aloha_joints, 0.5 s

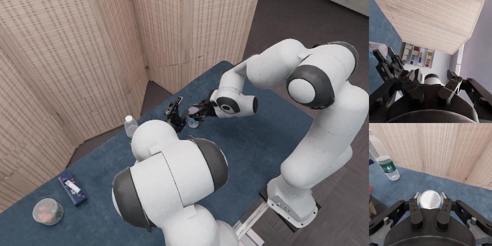R joints -8 11 15 -142 144 151 151, 536 -149 124, 71 40 -58, 49 -87 0, 53. L joints 1 8 -14 -148 -128 98 12, 486 -53 290, 43 -89 14, 17 23 96, 85. Camera -26 308 1091, 45 -32 -83, -58 -81 0
[0.019, 0.134, -0.243, -2.585, -2.227, 1.716, 0.211, 1.00, -0.142, 0.190, 0.257, -2.481, 2.513, 2.630, 2.639, 0.63]

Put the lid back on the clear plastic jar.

[0.019, 0.133, -0.243, -2.585, -2.227, 1.716, 0.211, 1.00, -0.144, 0.208, 0.248, -2.483, 2.510, 2.602, 2.631, 0.15]
